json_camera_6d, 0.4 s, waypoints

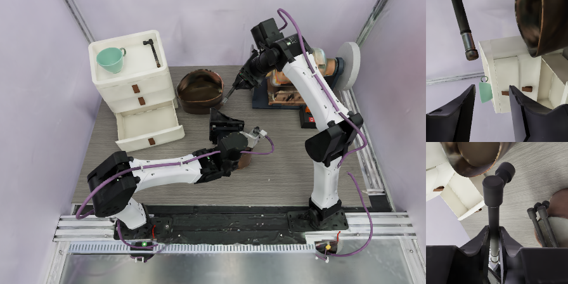R 82 -194 829, -36 4 93, 74 62 26, 11. L 6 -86 810, -1 -80 60, -3 60 80, 37. Camera 909, -4 -49 -87
{"right": {"position": [0.082, -0.194, 0.829], "rotation": [0.566, -0.784, 0.255, 0.739, 0.620, 0.263], "gripper": 0.011}, "left": {"position": [0.006, -0.086, 0.810], "rotation": [1.000, 0.014, 0.028, -0.031, 0.600, 0.799], "gripper": 0.037}}

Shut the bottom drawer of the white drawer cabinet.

{"right": {"position": [0.081, -0.202, 0.854], "rotation": [0.274, -0.961, 0.042, 0.922, 0.275, 0.273], "gripper": 0.000}, "left": {"position": [-0.049, -0.090, 0.848], "rotation": [0.942, -0.248, -0.224, 0.333, 0.629, 0.702], "gripper": 0.038}}
